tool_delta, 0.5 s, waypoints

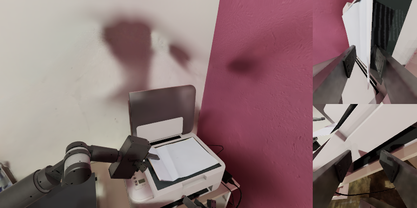R 137 573 341, -48 34 81, 77 61 20, 51. L -8 477 450, 73 55 40, -51 83 -21, 31. Base. Camera 656, 0 43 90, 100 -1 0

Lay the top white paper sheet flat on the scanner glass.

R500500500500500500501 L502495482501500501499 B500500500
